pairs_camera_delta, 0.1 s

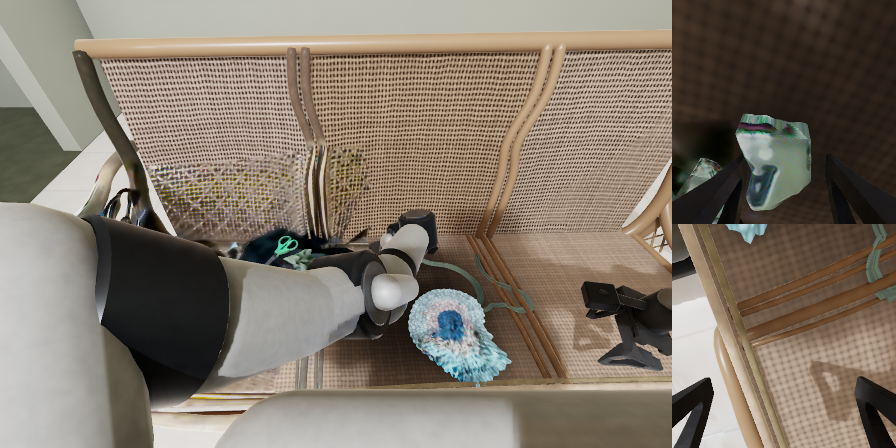R 483 207 607, -28 61 74, 28 -69 67, 89. L 124 134 803, 0 70 71, 36 66 -65, 49. Base. Camera 696, -1 -70 -71

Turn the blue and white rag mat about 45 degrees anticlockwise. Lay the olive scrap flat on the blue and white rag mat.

R: position x=+1 y=+2 z=+1 rotation rx=-0.1 ry=+0.1 rz=+0.0 grip=+1 | L: position x=+0 y=+3 z=+4 grip=-1 | base forward=+0 left=+0 turn_left=+0.0
